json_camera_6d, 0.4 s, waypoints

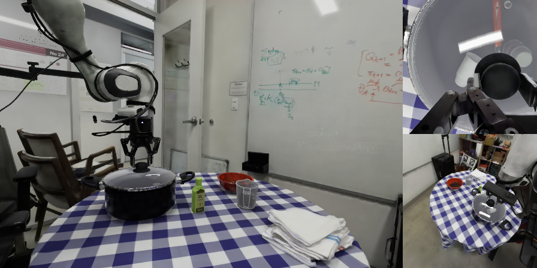R -214 107 696, -2 100 9, 86 -3 51, 46. Camera 338, 3 -99 -10
{"arm": {"position": [-0.214, 0.107, 0.696], "rotation": [-0.508, -0.092, 0.856, 0.861, -0.029, 0.508], "gripper": 0.046}}

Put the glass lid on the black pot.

{"arm": {"position": [-0.213, 0.109, 0.699], "rotation": [-0.509, -0.097, 0.855, 0.860, -0.022, 0.509], "gripper": 0.005}}
